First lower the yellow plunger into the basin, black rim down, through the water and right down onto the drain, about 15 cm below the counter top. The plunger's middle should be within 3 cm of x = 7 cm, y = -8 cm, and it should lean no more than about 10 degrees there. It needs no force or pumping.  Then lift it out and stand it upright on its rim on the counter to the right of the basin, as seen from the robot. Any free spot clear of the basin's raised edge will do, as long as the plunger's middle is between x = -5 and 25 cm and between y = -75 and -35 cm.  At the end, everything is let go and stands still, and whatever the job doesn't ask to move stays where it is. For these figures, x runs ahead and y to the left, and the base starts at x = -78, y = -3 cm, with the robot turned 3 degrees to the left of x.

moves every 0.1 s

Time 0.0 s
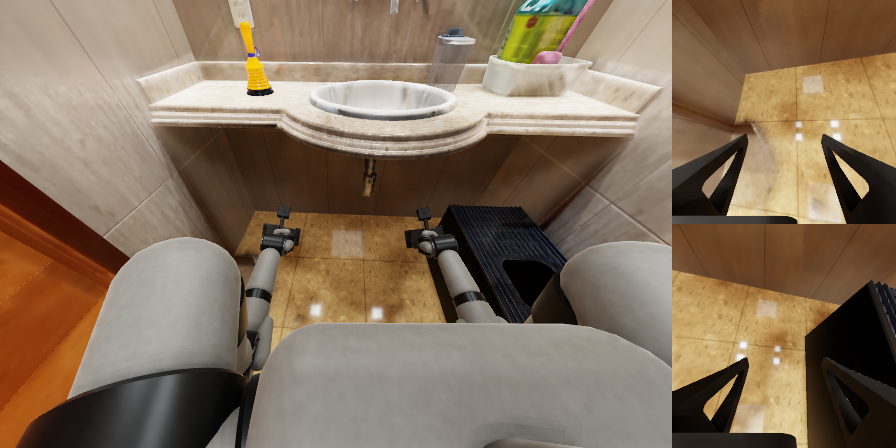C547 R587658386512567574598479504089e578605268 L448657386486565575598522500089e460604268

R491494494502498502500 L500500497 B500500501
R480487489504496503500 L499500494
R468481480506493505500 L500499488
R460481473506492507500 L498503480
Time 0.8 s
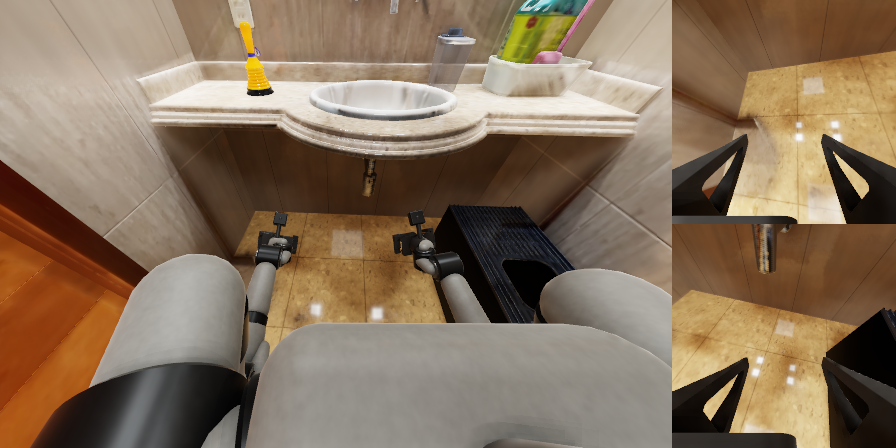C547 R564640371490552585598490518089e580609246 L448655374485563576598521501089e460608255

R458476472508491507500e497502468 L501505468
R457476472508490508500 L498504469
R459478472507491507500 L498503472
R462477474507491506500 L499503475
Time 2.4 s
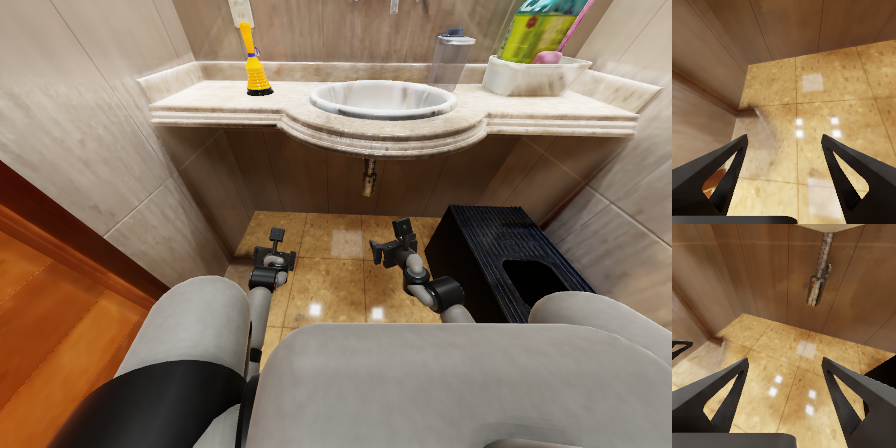C547 R540626355467535588593499536089e581608231 L448656359485564575597522500089e461610240

R499485500e500486500 L500486500e500486500
R500479500e500480500 L500480501e500480500
R500478500e500478500 L500477501e500478501
R500478500e500478500 L500477501e500477501
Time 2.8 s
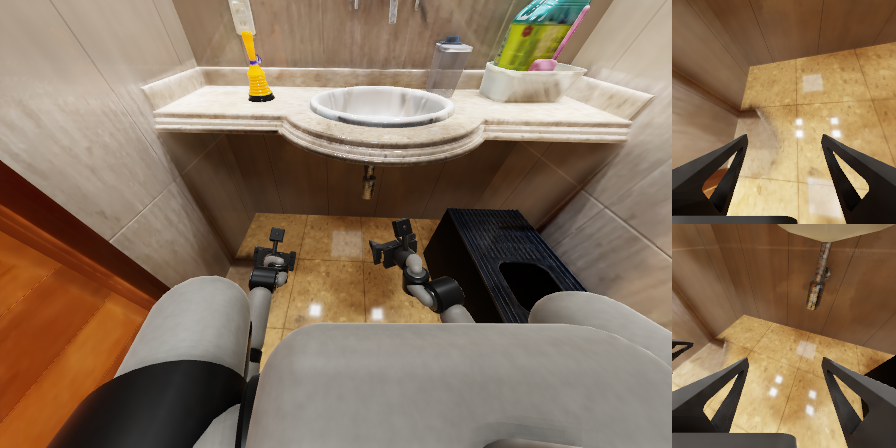C547 R540626355467535588593499536089e581608231 L448656359485564575597522500089e461610240

R500477500e500477500 L500477501e500477501
R500477500e500477500 L500477501e500477500
R500477500e500477500 L500477501e500477501
R500478500e500478500 L500477501e500477500
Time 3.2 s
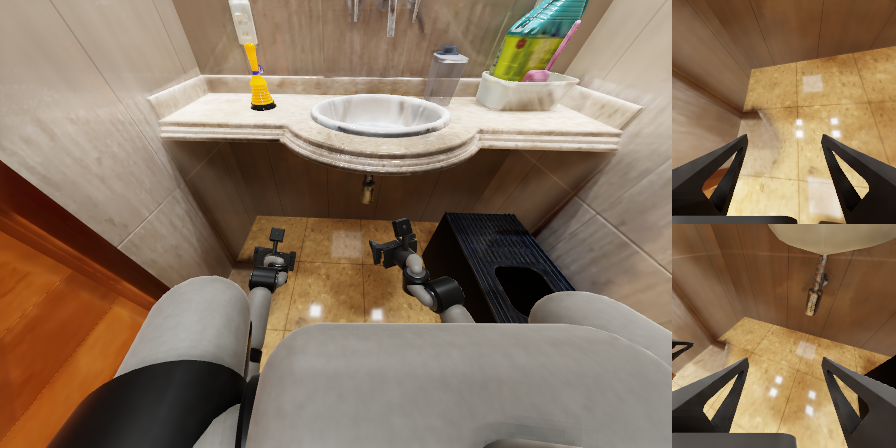C547 R540625355467535588593499536089e581608231 L448656359485564575597522500089e461610240

R500477500e500478500 L500477501e500477501
R500477500e500478500 L500477501e500477500
R500478500e500478500 L500477501e500477500
R500478500e500478500 L500477501e500477500
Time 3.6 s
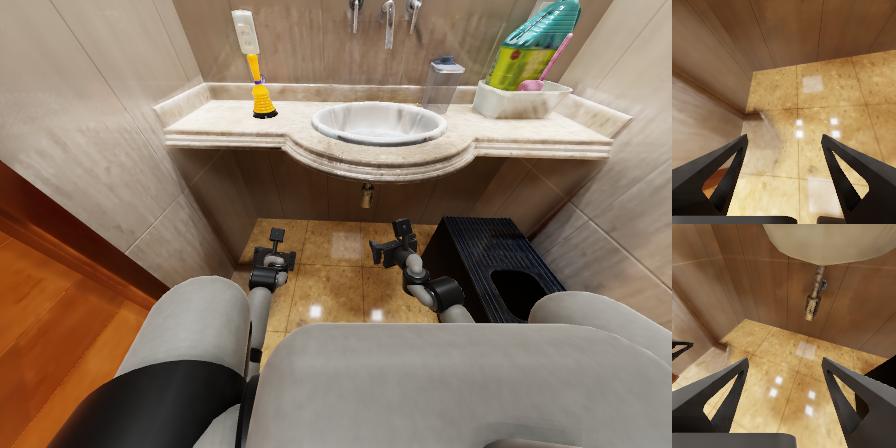C547 R540625355467535588593499536089e581608231 L448656359485564575597522500089e461610240

R500477500e500478500 L500477501e500477500
R500477500e500477500 L500477501e500477500
R500478500e500477500 L500477500e500477500
R500478500e500477500 L500477500e500477500
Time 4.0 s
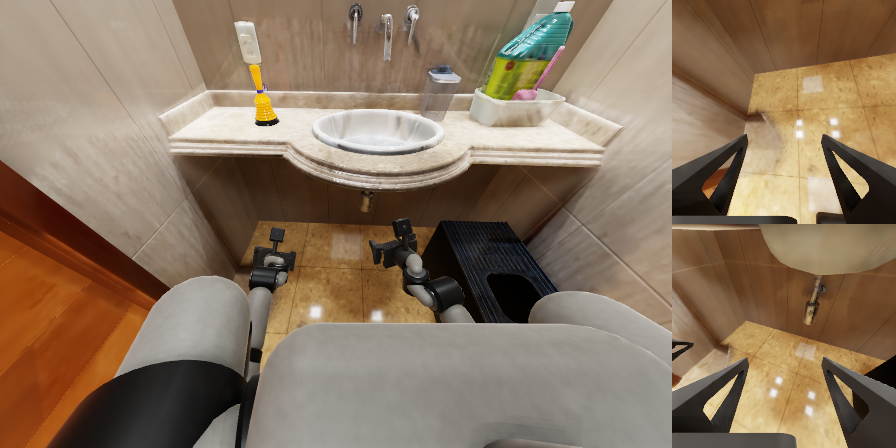C547 R540625355467535588593499536089e581608231 L448656359485564575597522500089e461610240

R500477500e500478500 L500477500e499477500
R500477500e500478500 L500477500e499477500
R500477500e500478500 L500477500e499477500
R500478500e500477500 L500477501e500477500
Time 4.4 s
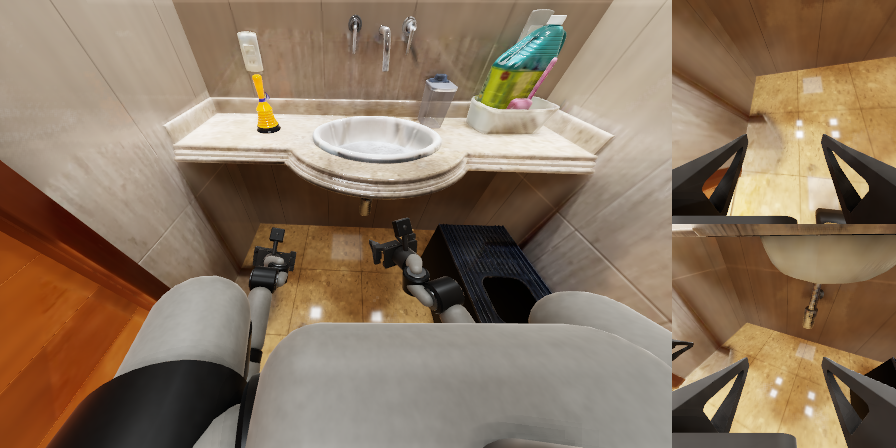C547 R540625355467535588593499536089e581608231 L448656359485564575597522500089e461610240

R500478500e500477500 L500477501e500477500
R500478500e500477500 L500477500e500477500
R500477500e500478500 L500478499e500477500
R500477500e500478500 L500478500e499477500
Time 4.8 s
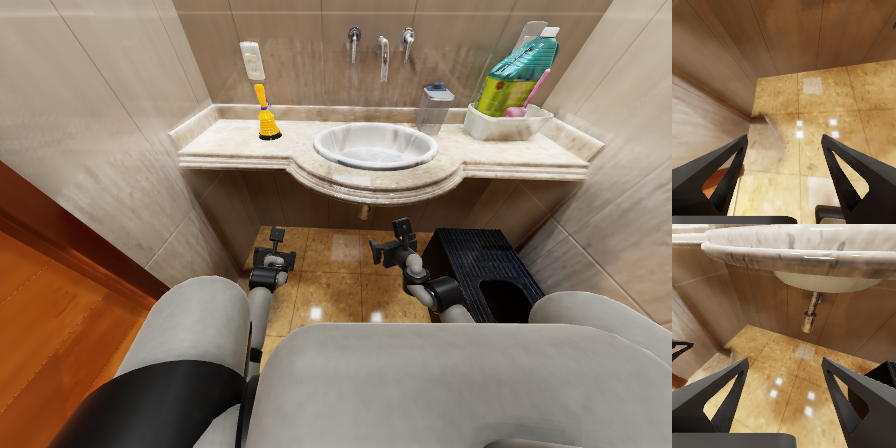C547 R540625355467535588593499536089e581608231 L448656359485564575597522500089e461610240

R500478500e500478500 L500477500e499477500
R500478500e500478500 L500477500e500477500
R500477500e500477500 L500478500e500477500
R500477500e500477500 L500477500e500477500
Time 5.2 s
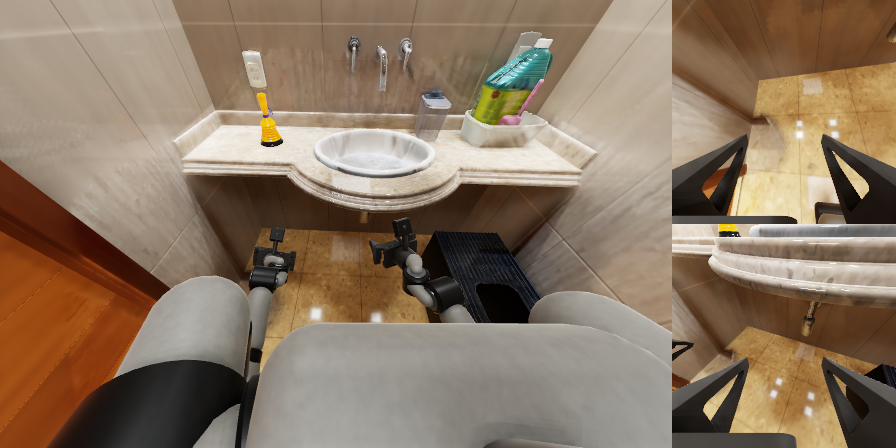C547 R540625355467535588593499536089e581608231 L448656359485564575597522500089e461610240

R500478500e500477500 L500478500e500477500
R500478500e500478500 L500478500e500477500
R500478500e500478500 L500478500e499477500
R500478500e500478500 L500478500e500477500
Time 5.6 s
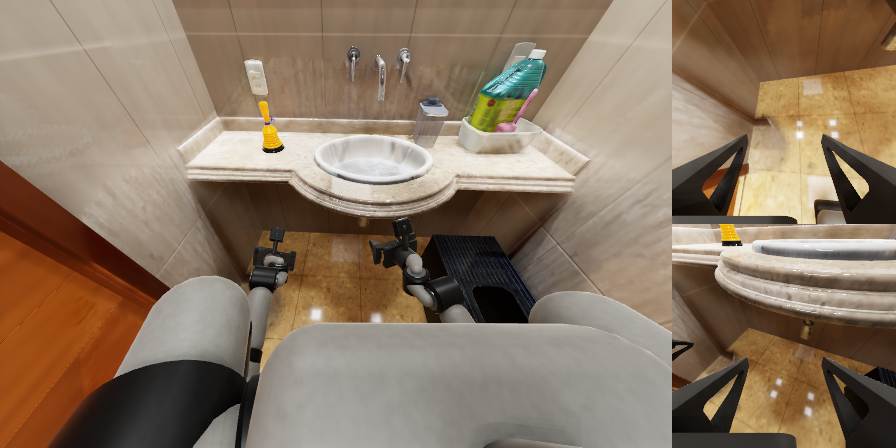C547 R540625355467535588593499536089e581608231 L448656359485564575597522500089e461610240

R500478500e500478500 L500478500e500477500
R500477500e500477500 L500478499e500477500
R500477500e500477500 L500478499e500477500
R500477500e500477500 L500478500e499477500
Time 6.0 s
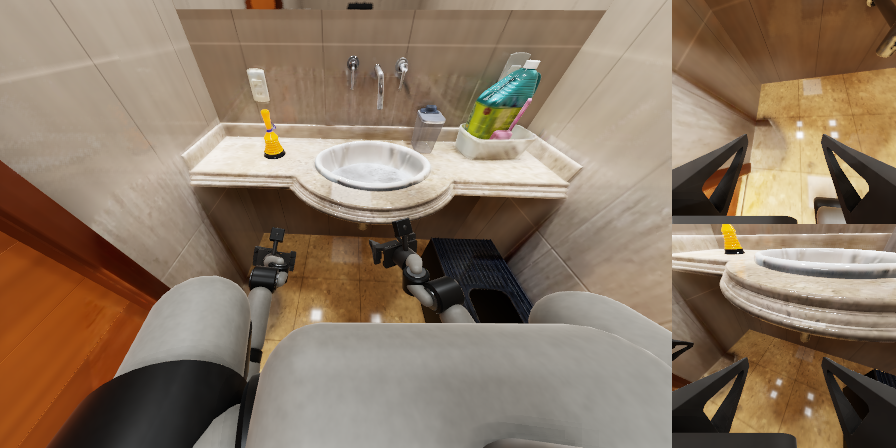C547 R540625355467535588593499536089e581608231 L448656359485564575597522500089e461610240

R500478500e500478500 L500477500e499477500
R500478500e500478500 L500478500e500478500
R500478500e500478500 L500478500e500478500
R500477500e500477500 L500477500e500477500
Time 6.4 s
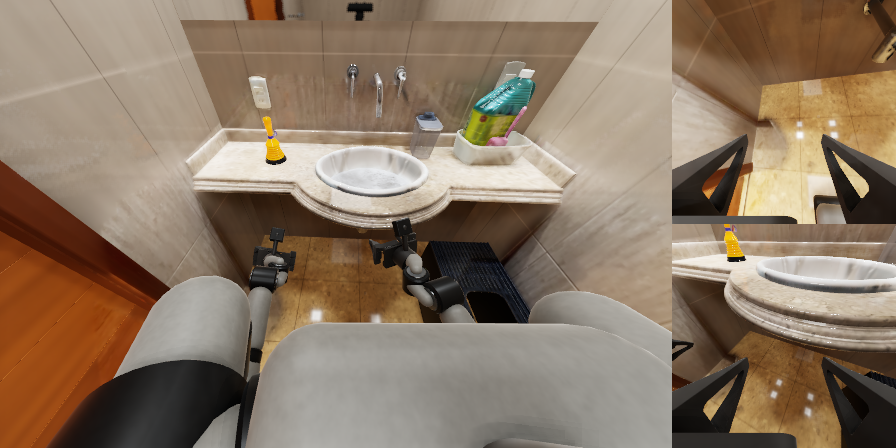C547 R540625355467535588593499536089e581608231 L448656359485564575597522500089e461610240

R500477500e500477500 L500477500e500477500
R500478500e500477500 L500477500e499477500
R500478500e500477500 L500478500e499477500
R500478500e500477500 L500478500e500477500
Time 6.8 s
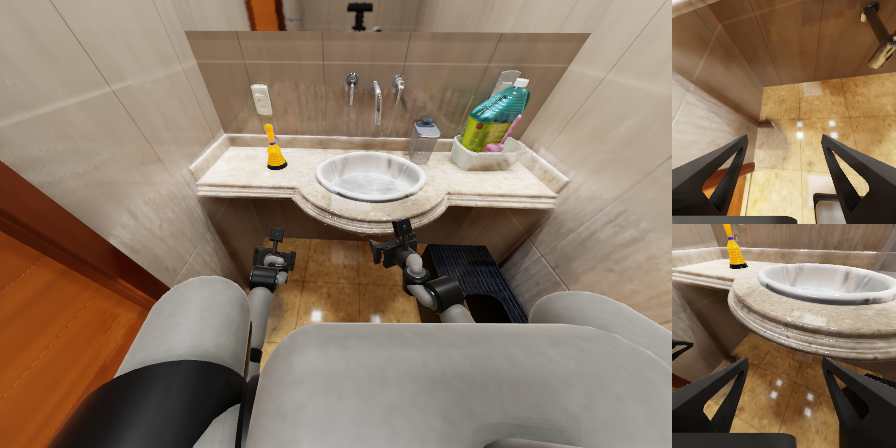C547 R540625355467535588593499536089e581608231 L448656359485564575597522500089e461610240

R500477500e500477500 L500478500e500477500
R500477500e500478500 L500478500e500477500
R500477500e500478500 L500478500e500478500
R500478500e500478500 L500478499e500478500
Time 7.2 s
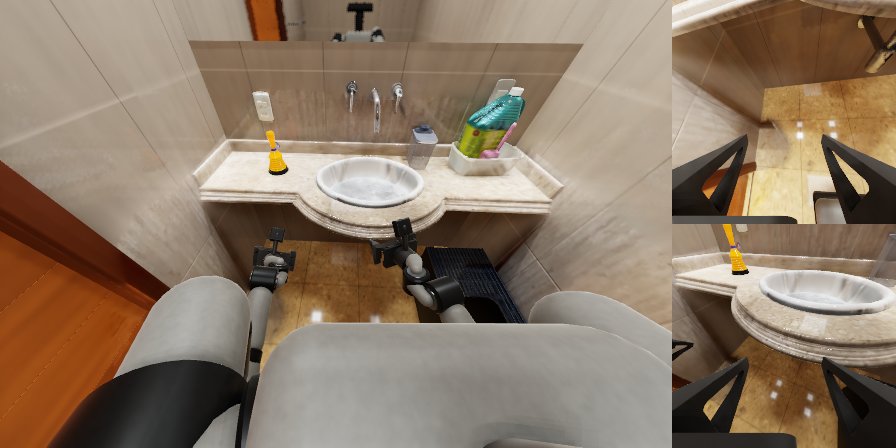C547 R540625355467535588593499536089e581608231 L448656359485564575597522500089e461610240

R500478500e500477500 L500478499e500477500
R500478500e500477500 L500477500e499477500
R500477500e500477500 L500478500e499477500
R500477500e500477500 L500478500e500477500
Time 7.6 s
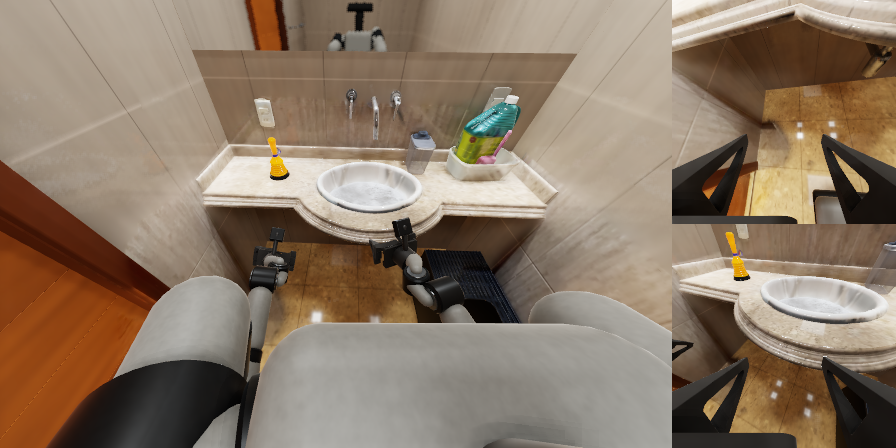C547 R540625355467535588593499536089e581608231 L448656359485564575597522500089e461610240

R500478500e500477500 L500478500e500477500
R500481500e500481500 L500482500e499481500
R500488500e500488500 L500489500e499488500
R500495499e500494499 L500495500e500494500
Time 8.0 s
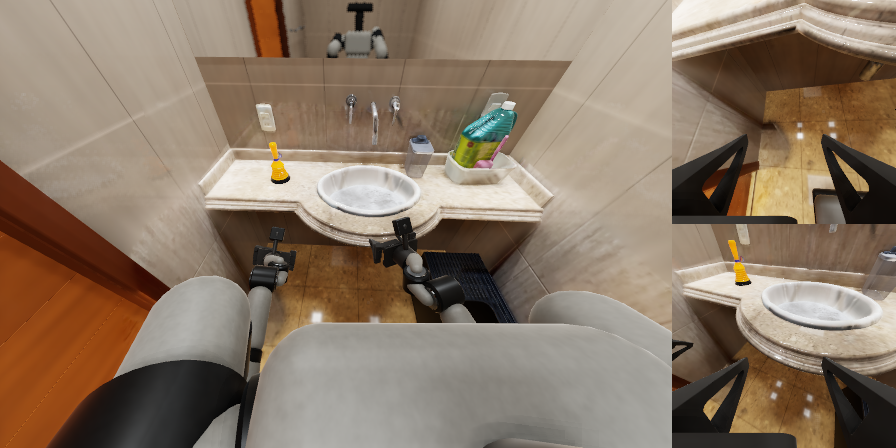C547 R540625355467534588593499536089e581608231 L448656359485564575597522500089e461610240

Re499495499 Le501496500
Re499496499 Le501496500
Re499496499 Le500496500
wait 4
B505503502
B509505504
B513507505
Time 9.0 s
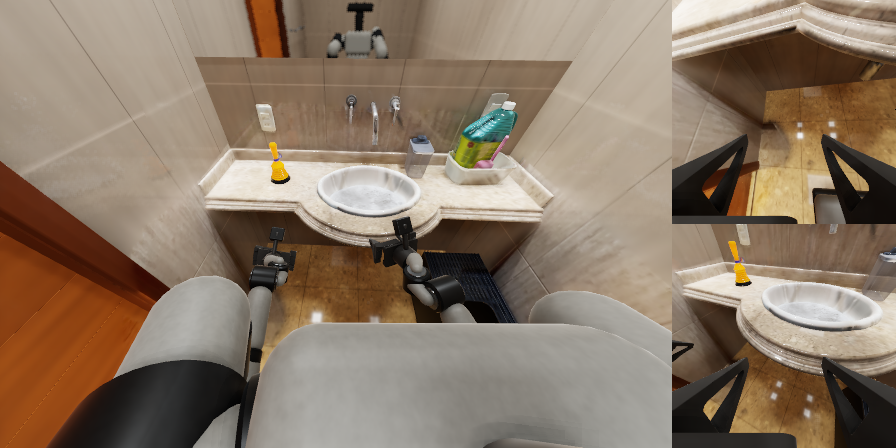C547 R540624355467534588593499536089e581608231 L448656359485564575597522500089e461610240

B516509505
B517509505
B517509506
B517509506
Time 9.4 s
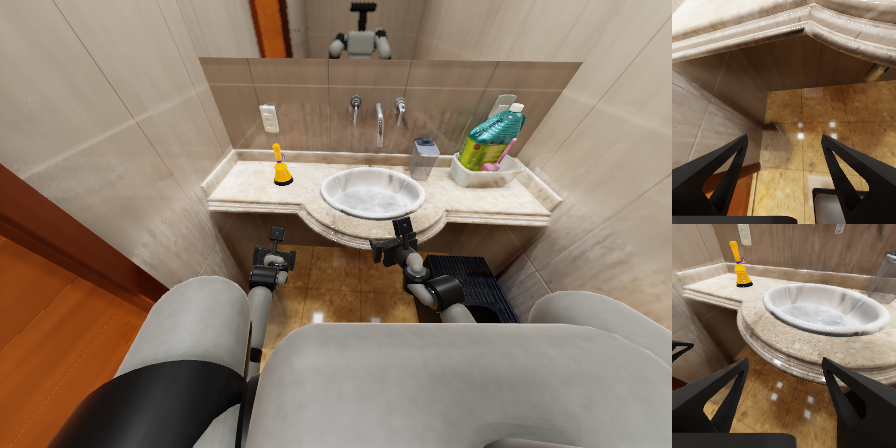C547 R540624355467534588593499536089e582608231 L448656359485564575597522500089e461610240

B517509506
B517509506
B517509505
B518509505
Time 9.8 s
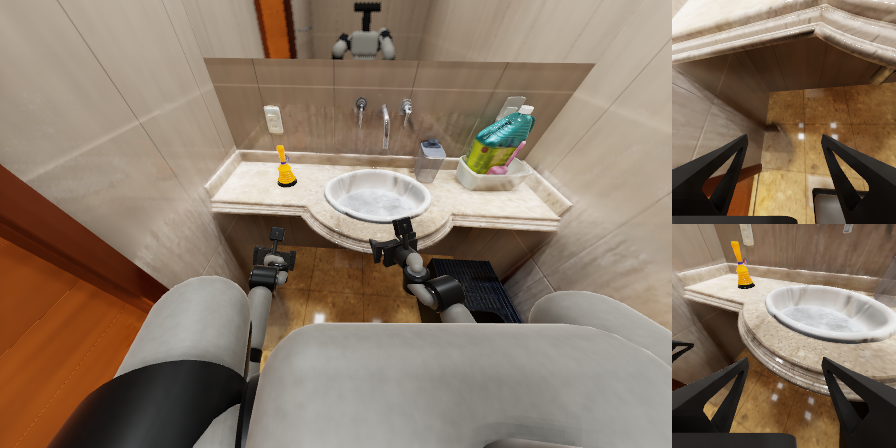C547 R540624355467534588593499536089e582608231 L448656359485564575597522500089e461610240

B518509506
B518509506
B517509506
B517509506
